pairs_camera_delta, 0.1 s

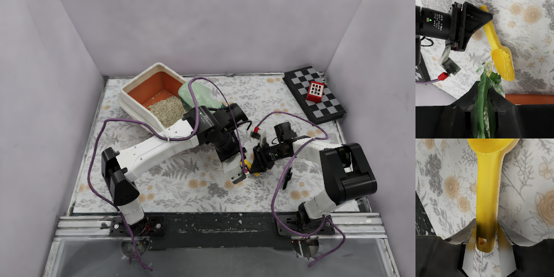R 181 119 996, -74 30 61, 52 -33 79, 25. L 89 37 814, 48 46 75, -83 51 21, 8. Camera 957, -2 -51 -86

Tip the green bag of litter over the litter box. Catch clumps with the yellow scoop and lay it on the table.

R: position x=+0 y=+0 z=+0 rotation rx=+0.2 ry=-0.1 rz=+0.1 grip=-25 | L: position x=-8 y=+8 z=+9 rotation rx=-2.7 ry=-3.1 rz=-0.4 grip=-8
